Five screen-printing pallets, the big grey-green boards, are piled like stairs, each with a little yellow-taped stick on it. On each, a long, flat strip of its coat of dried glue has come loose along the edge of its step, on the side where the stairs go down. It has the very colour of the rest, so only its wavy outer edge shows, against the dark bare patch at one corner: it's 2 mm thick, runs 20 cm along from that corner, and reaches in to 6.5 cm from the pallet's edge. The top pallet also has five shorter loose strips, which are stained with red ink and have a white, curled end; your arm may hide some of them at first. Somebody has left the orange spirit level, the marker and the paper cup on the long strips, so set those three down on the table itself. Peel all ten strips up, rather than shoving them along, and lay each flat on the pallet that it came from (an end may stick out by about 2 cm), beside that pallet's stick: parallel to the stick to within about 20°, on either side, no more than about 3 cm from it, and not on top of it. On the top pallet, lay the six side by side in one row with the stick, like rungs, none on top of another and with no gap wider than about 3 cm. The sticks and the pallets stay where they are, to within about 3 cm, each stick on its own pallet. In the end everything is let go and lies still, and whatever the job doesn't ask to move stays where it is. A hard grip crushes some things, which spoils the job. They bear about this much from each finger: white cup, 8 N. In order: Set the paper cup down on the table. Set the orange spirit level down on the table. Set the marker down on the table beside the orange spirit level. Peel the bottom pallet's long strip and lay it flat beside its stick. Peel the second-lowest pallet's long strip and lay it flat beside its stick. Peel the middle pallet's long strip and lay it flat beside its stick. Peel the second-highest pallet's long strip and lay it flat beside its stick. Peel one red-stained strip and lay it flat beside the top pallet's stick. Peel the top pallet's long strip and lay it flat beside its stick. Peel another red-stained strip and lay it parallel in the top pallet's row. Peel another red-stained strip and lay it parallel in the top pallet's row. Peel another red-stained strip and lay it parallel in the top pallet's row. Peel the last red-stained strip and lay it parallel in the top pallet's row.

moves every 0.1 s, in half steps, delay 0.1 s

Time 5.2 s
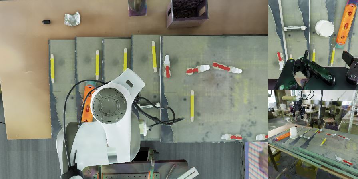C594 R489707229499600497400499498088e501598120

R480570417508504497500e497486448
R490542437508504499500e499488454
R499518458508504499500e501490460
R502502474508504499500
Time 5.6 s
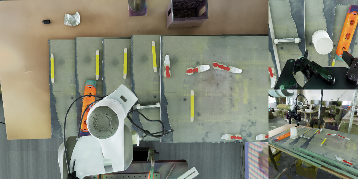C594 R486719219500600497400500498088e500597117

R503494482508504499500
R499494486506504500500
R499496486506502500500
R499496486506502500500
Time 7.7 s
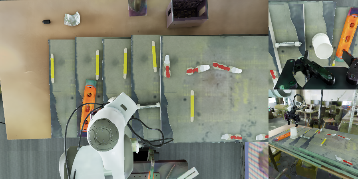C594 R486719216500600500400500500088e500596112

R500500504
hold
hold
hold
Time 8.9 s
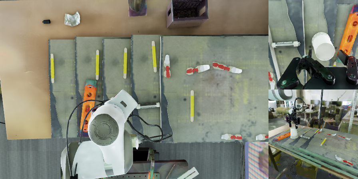C594 R486724218500600500400500500070e500597116

R500526496500500500488
R500524496
R500520494
R500520494
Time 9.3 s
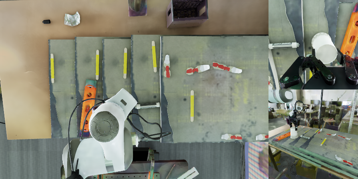C594 R486728218500600500400500499056e499598119

R500522494
R499524492
R499522492
R499520492
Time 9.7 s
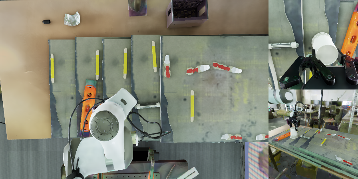C594 R486729218500600500400500499056e499598120

R499520492
R499520490
R499518490
R499518490
R499518490
R499516490
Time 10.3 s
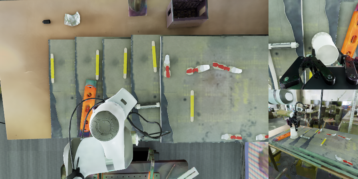C594 R486729219500600500400500499057e499598120

R499516490
R499516490
R499502490
R499488490
R499466490
R499446490
R499446490
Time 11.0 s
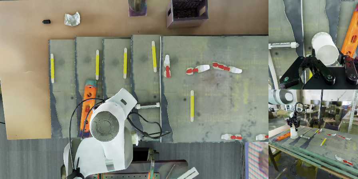C594 R486729219500600501400500499057e499598120

R499452488
R501466486
R499476484
R499484486
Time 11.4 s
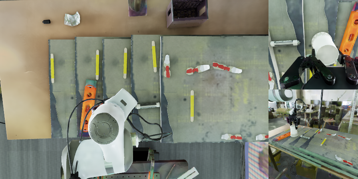C594 R486724219500600501400500499057e500597117

R499490490
R498496494
R498500496
R498504498
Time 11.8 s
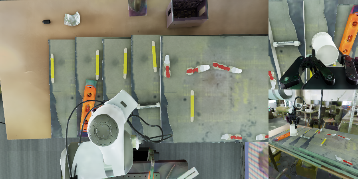C594 R486722218501600500400501499057e500597115

R498504498
R498504498
R498504498
R498504500
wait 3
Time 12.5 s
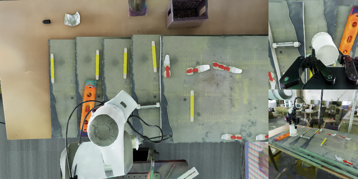C594 R486722217500600500400500500057e500597115

hold
R470502496
R441504488
R443506490
R429506485
R423506485
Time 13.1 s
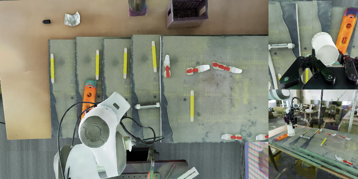C594 R480723215500600499400500499057e499597115

R411508482
R431506489
R429508489
R425508489
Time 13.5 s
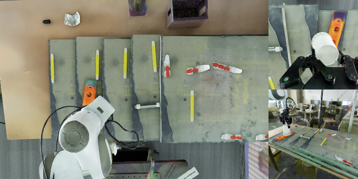C594 R468723212500600499400500499057e497597114

R413510488
R429510491
R425510491
R421510493
